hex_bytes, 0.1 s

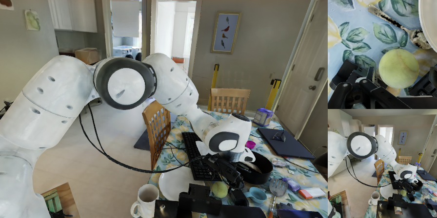R 286 591 507, -2 100 -2, -65 0 76, 79. Camera 655, 2 41 91, 100 -6 0

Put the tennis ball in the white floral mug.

7FB80181F8008008000EE
